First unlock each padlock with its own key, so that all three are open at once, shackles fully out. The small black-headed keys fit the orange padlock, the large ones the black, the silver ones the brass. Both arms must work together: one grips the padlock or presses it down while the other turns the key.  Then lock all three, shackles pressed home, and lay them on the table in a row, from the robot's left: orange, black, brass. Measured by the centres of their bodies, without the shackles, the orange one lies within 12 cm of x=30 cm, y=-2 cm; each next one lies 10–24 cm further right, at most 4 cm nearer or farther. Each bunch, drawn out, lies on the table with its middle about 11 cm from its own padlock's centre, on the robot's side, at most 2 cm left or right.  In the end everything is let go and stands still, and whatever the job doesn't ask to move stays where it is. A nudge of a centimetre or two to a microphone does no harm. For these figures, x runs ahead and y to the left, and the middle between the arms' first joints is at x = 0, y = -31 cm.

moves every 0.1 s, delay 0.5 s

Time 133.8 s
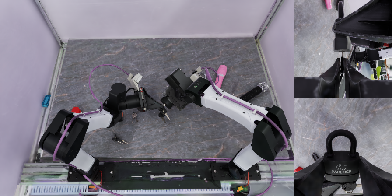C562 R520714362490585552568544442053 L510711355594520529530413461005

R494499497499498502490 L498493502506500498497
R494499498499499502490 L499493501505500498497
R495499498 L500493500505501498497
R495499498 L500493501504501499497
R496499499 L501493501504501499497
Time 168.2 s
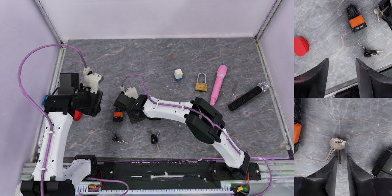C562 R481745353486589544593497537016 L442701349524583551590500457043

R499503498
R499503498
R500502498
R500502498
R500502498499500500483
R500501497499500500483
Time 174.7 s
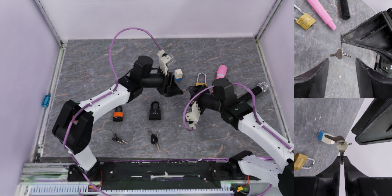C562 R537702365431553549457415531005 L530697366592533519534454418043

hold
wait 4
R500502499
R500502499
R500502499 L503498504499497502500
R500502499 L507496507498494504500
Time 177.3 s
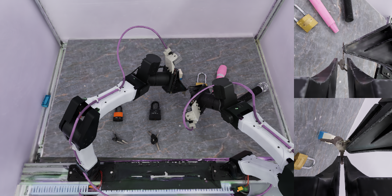C562 R537702366431553549457415531005 L535700368590538521538453420014

L506496501
L505496502
L504497503
L503498503
L503498503
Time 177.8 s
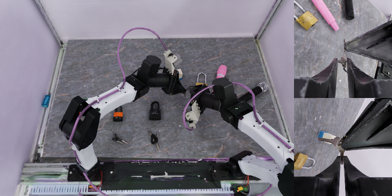C562 R537702366431553549457415531005 L535701368590538521538453420014

L503498502
L502498502
hold
hold
hold
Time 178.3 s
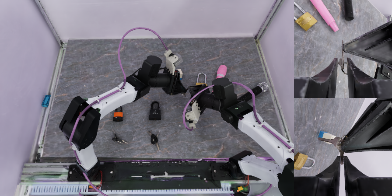C562 R537702366431553549457415531005 L536700368590538522539454420014

hold
hold
L499501499
L498501498
L498501498
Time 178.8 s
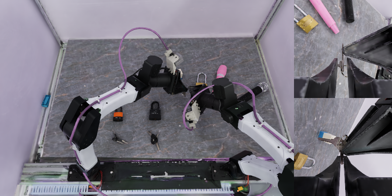C562 R537702366431553549457415531005 L536700368590537523539454420014

L498501498
L498501498
L498501498
L498501498
L498501498
L498501498
L498501498
L498501498
L498501498
L498501498
L498501498
hold
L499498499
L500496500
L500496500
L500496500500500499487
L500497500500500499487
L500498500500500499493
hold
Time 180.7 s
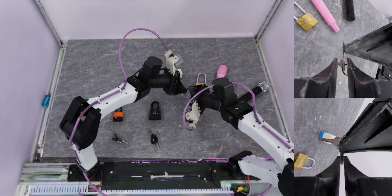C562 R537702366431553549457415531005 L536701368590538523540454421014

hold
hold
hold
hold
hold
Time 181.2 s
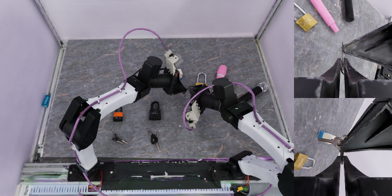C562 R537702366431553549457415531005 L536700368590537523539454420004

hold
R500500500500500500517
R500500500500500500517
R500500500500500500515
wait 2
L500502500
L500502500
R501499499 L500502500
R503498498 L500502500
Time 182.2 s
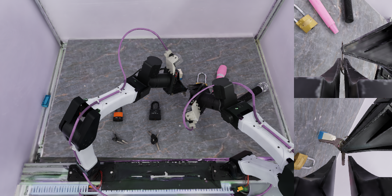C562 R537702366431553549457415531020 L536700368590536523539454420004

R507495494
R510492491 L500502500
R516488486500500499509
R519487482499499499509
R530489483494505501540
R539489485490511503540
R540494493485519506540
R536496500482525510516
R528501506480530512508
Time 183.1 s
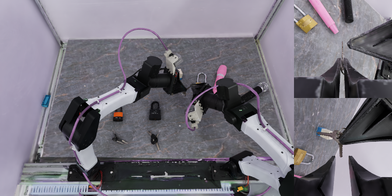C562 R541699365432552552458414530025 L536700368590536523539454420004

R527505511479534512500
R526507515479537512500
R525507518479539512500
R523508518479540512500
R520507518480540512500
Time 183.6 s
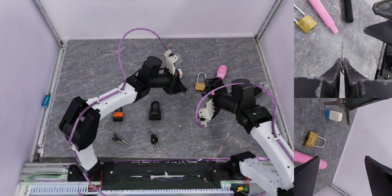C562 R555696363441554560470416546076 L536700368590536523539454420004

R516506517482540512500
R515507518482540512500
R513509517482541512500
R512510517481541512500
R510510516481541511500
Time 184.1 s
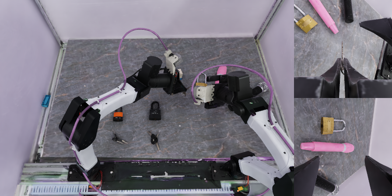C562 R564701370462565566506431572076 L536700368590536523539454420004

R508511515481540511500
R507513514481540511500
R507515512481541511500
R506516511480541510500
R507517511480541510500
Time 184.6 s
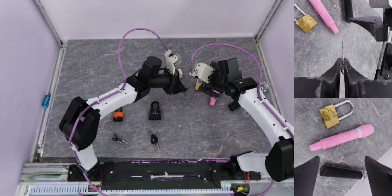C562 R568706378483576562548451573076 L536700368590537523539454420004

R506518511480541509500
R504520509479541509500
R500523508478541509500
R497525507478541509500
R494527503479537509500
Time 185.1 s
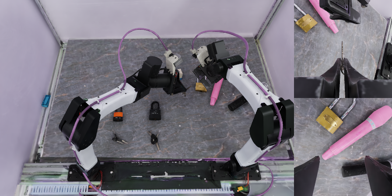C562 R567713387497588548582474551076 L536700368590537523539454420004

R491527499480534509500
R490525494483526507500
R490522492487519505500
R494512490491512503500
R498502491494507502500
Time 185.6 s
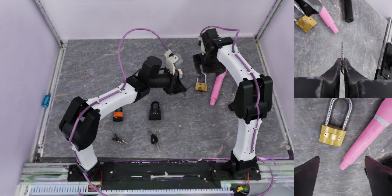C562 R566723397505596527599492512076 L536700368590537523539454420004

R499496492496504501500
R500496492496502501500
R501496493496502500500
R501496493496501500500
R502496494497501500500
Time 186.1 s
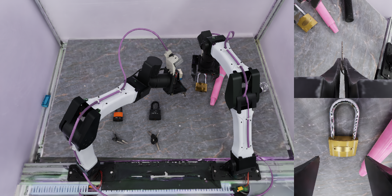C562 R563734399504599513599498486076 L536700368590537523539454421004

R502498495
R502501496
R501501498
hold
hold
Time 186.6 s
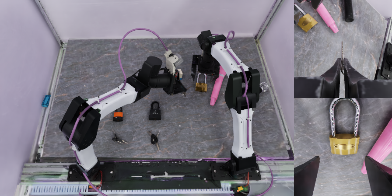C562 R562733398503599511599499483076 L536700368590537523539454421004

hold
R502511501
R503518500
R503522500
R502524500
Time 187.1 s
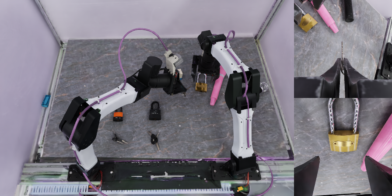C562 R563733397503600509599499483076 L536700368590537523539454421004

R500520504
R499518505
R499516504
R499516503
R500516502
R500515502
R500514502
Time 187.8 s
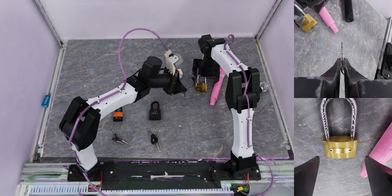C562 R564739396503600508598498482076 L536700368590537523539454421004

R500514501
R500512501
R500510500
R500508501
R500507500
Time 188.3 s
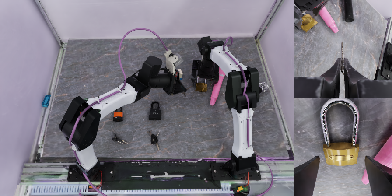C562 R564742396503600509598499482076 L536700368590537523539454421004

R500507500
R500507500
R500506500
R500504500
R500502500
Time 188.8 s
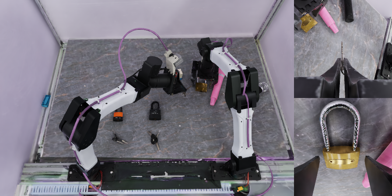C562 R564743397503600509598499482076 L536700368590537523539454420004

hold
hold
hold
R500499499499500500464
R500499499499500500464
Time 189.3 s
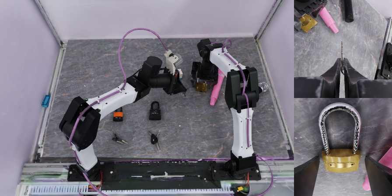C562 R564745397503600509598499482076 L536700368590537523539454420004

R500500499499500500473
R500500499499500500484
R500499500500500500484
R500499499500500500484
hold
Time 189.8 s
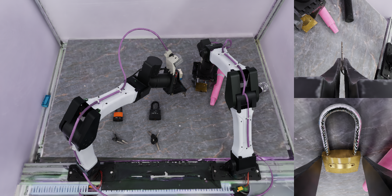C562 R564745397503600510598499482062 L536700368590537523539454420004

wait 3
R500496500 L490503492494499499498
R500492500 L480507484488499497498
R500482500 L465514472479498495498
R500472501 L453517462472497492498
R497451499501502501490 L452512461469497490498
R494432499504504503490 L457506461468497487498
R484421487508513508490 L470504469470499487498
R474416472511522513490 L478506473472499488498
R465422458513530518490 L494503486479500491498
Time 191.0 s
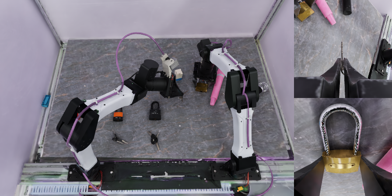C562 R564745396503600508598498482057 L531705363590539519540443428004

R458429454516534521490 L505502495485501493498
R450447456518535523490 L507501499491501495498
R444462464520536525490 L505503500495501497498
R445474474520535524490 L502498499
R447476482521534523490 L501495499
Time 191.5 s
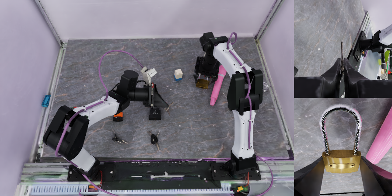C562 R562730392500600509596503471057 L517710353593534511536417456004

R454475493520528520490 L501496499
R459475501518522517490 L501497499
R472474512516516513490 L500498499
R482476518514512510490
R489477519513508508490
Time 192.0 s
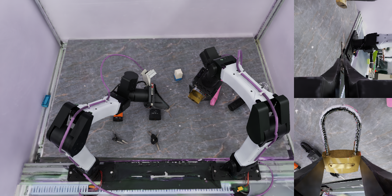C562 R549719367489597521577522440057 L518711353595532508532412465004

R491478517512506507490
R491478515512504506490
R491477515512503506490
R492479513511502505490
R493484511508501504490
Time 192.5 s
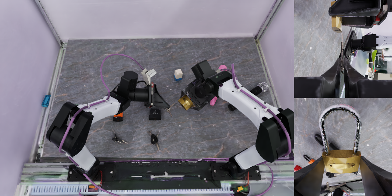C562 R539719362485594531561534428057 L518710353595530507530412464004

R495492507505500502490
R497498505
R498499503
hold
hold
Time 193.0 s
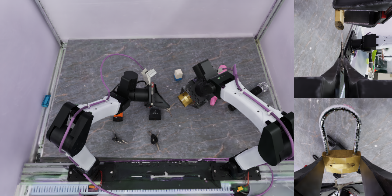C562 R538714364482590540557543429057 L518710353595530507530412464004

hold
R496501498499498500490 L500501498498498500498
R493501496499497500490 L501502497497497498498
R491501494499496500490 L501502497497495497498
R490501494499496500490 L501501500497494497498
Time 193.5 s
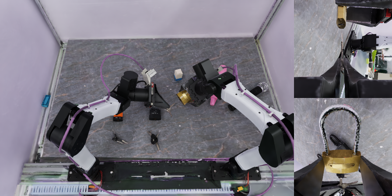C562 R537713365481589542556544430057 L518710353595530507530412464004

R492501495499497500490 L502497502499495497498
R493501496499497500490 L503494504501496497498
R493501495499497500490 L503495503502497498498
R494501496 L502497502502497499498
R494501497 L502498502
R495501497499498500490 L502498501
R497500499 L502498500
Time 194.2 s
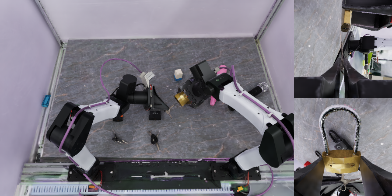C562 R534713363480589541559544433057 L518711352595528509530409471004

hold
hold
hold
hold
R499500500499501501490 L500500499497500500498
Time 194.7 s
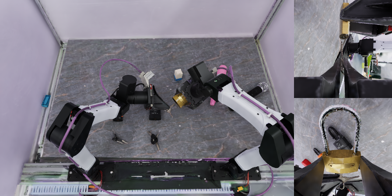C562 R532713362479589540561544434057 L518711353596527512529409470004

R498500501499503502490 L500499499495500500498
R498499501498504502490 L500499499494499499498
R498499501498505503490 L500499499493499499498
R498499501499504502490 L500499499495500500498
R499499500499502502490 L500499499497500500498
hold
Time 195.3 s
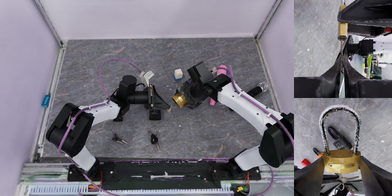C562 R532713362479589540561544434057 L518710353595527513529409470004

hold
L500500500500501500498
L499501500502501500498
L499501500503502501498
R500499500500501500490 L499501500504502501498
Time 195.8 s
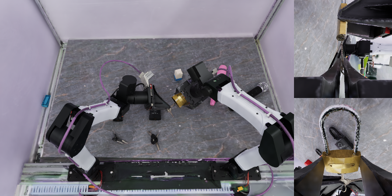C562 R532713362479589540558544432057 L518710353595527513529408475004

L499501500504502501498
L500501500503502500498
hold
hold
hold
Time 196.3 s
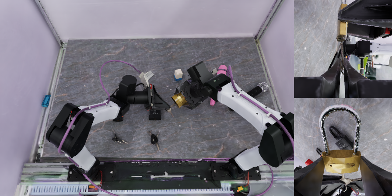C562 R531713362478589540557545431057 L518710353595527513529408475004

R501500500500499499490
hold
R501500500501498499490 L500500501499500500498
hold
R502502499
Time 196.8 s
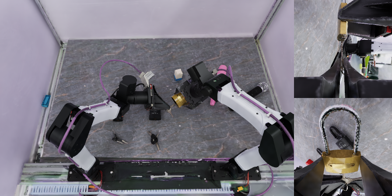C562 R531713362478589540556545431057 L518710352596527512529408473004

R502501499 L500500502
R501501499
R501501499
hold
hold
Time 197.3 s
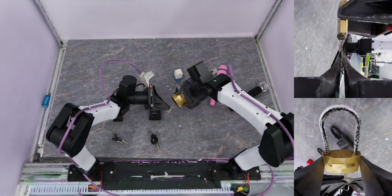C562 R531713362478589540557545431057 L518710352596527511529408472004

hold
hold
hold
hold
hold
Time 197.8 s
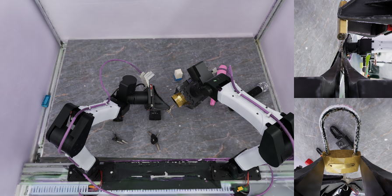C562 R531713362478589540558545432057 L518710352596527511529408472004

hold
hold
hold
R501501499500499499490
R501502499500497498490
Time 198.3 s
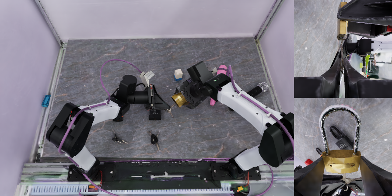C562 R531713362478589540558545432057 L519710352596527511529408473004

R501502498500496498490
R501502498501496498490
R501501499500497498490
R501501499
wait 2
R499501498
R496501496500498500490
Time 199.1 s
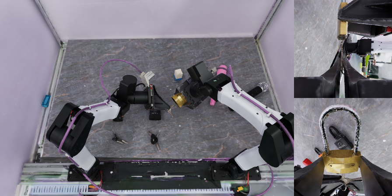C562 R531713362478589540560545434057 L519710352596527511529408473004

R495501495
R493501494500497500490
R493501494
R493501494500497500490
R495501496
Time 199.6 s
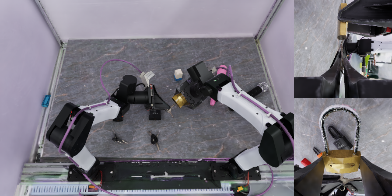C562 R532713362478589540562544435057 L519710352596527511529408473004

R497501497
R498500498
R498500498
R498500498
R498500498
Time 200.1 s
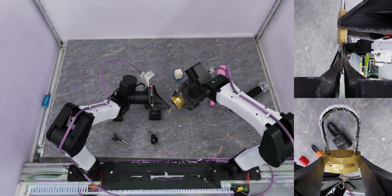C562 R529713360477589539564544437057 L519710352596527511529408473004

R498501498
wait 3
L502500502501499500498
L504499505503499499498
L506499507504499499498
R500500499499501501490 L508499509506499498498
L509497511506499498498
L509497511506498498498
L508496510506498498498
R498499498 L508495510506498498498
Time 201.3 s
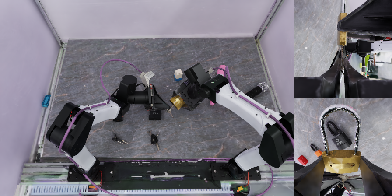C562 R529713360477589539564544437057 L519711352596527511529408473004

R497499498 L510494511506498498498
R497499498 L509494511506498498498
R497499498 L509494511506498498498
R498499499 L508494511506497498498
L506495510505497498498
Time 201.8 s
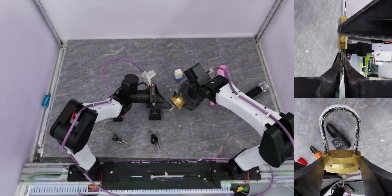C562 R530714360479589540564543437057 L520711354596526510528408472004

L505495508505497499498
L505495508505497499498
L505495508505497499498
L505495508505497499498
L505495508505497499498
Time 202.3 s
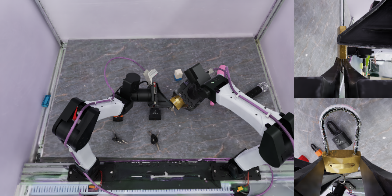C562 R529714360477589539563544437057 L522711355596525509527408471004

L505495508505497499498
L504495507504497499498
L502495506504498499498
R498499498 L502495506504498498498
R498499498 L501495505504499498498
R497499498 L501495505503499498498
R497499498 L501495504503499499498
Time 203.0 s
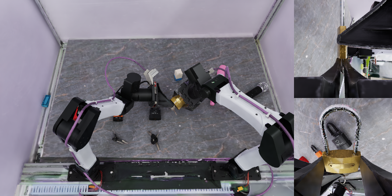C562 R530714360478589539563544436057 L523711356596525510527408470004

R497499497 L500495504
R497499497 L500495504
R497499498 L500495504
R497499498 L500495504
R497499498 L500495503
